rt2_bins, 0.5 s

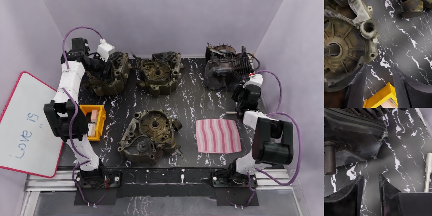R 416 -376 112, 92 -18 -35, -24 -96 -12, 24. L 453 288 200, 52 -42 -74, -63 -77 0, 40. Camera -183 18 949, 51 0 -86, 0 -100 0

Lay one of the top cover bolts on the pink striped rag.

0 148 140 142 131 122 140 182 128 128 128 128 128 128 134
